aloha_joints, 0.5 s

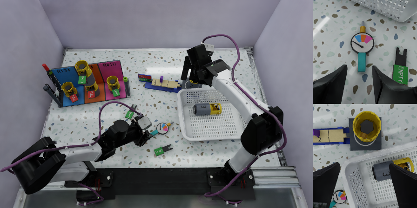R joints 26 96 89 -46 24 31, 394 -167 202, 65 -12 -75, -22 -97 -4, 84. L joints -49 69 12 34 7 4, 195 51 69, 50 -77 -39, -84 -54 -1, 45. Camera -165 19 967, 49 -1 -87, -1 -100 0
[-0.848, 1.211, 0.211, 0.595, 0.131, 0.077, 0.53, 0.451, 1.677, 1.548, -0.809, 0.426, 0.548, 0.99]

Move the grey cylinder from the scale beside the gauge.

[-0.845, 1.301, 0.188, 0.726, 0.160, 0.085, 0.52, 0.454, 1.828, 1.674, -0.859, 0.498, 0.657, 1.00]
